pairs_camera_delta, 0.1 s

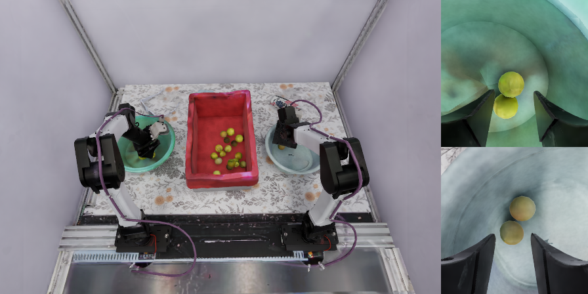R 276 -21 1058, 17 -3 99, 96 24 -16, 46. L -303 15 1036, 40 33 85, 41 76 -49, 49. Camera 956, -1 -50 -86

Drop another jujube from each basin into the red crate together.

R: position x=+0 y=+2 z=+8 rotation rx=+0.5 ry=-0.2 rz=+0.2 grip=+1 | L: position x=+1 y=+4 z=+12 rotation rx=+1.1 ry=-0.3 rz=+0.2 grip=+1
